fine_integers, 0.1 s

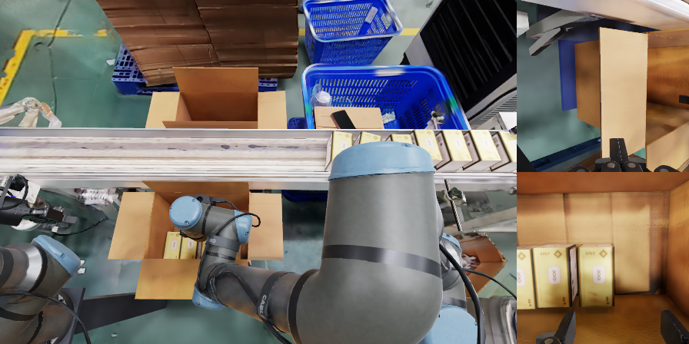R 244 72 -81, 0 -1 -100, 0 -100 1, 75. L 271 478 29, 0 -67 -74, 0 -74 67, 0. Camera 99 -99 802, 40 0 -92, 1 -100 0
24362,7162,-8111,31311,-21,21,7485,27116,47814,2852,24100,39,42,27

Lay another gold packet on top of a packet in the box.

26363,3650,-1114,31383,-202,16,7436,27125,47823,2860,24103,32,34,0
